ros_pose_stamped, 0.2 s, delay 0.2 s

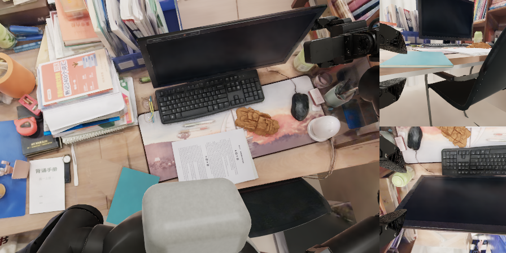R 583 -269 442, 44 18 -88, 81 34 47, 65. L -63 260 10, 91 -34 -23, -22 6 -97, 43. Camera 154 7 1118, 21 3 -98, 16 -99 0
right_pose: {position: {x: 0.5830, y: -0.2695, z: 0.4421}, orientation: {x: 0.539, y: 0.807, z: 0.200, w: 0.137}}
right_gripper: {position: 0.0652}
left_pose: {position: {x: -0.0628, y: 0.2602, z: 0.0102}, orientation: {x: -0.453, y: 0.640, z: -0.513, w: 0.348}}
left_gripper: {position: 0.0425}

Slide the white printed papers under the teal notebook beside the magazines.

right_pose: {position: {x: 0.4925, y: -0.2640, z: 0.3832}, orientation: {x: 0.451, y: 0.863, z: 0.195, w: 0.118}}
right_gripper: {position: 0.0642}
left_pose: {position: {x: -0.0624, y: 0.2645, z: 0.0091}, orientation: {x: -0.446, y: 0.644, z: -0.512, w: 0.353}}
left_gripper: {position: 0.0415}
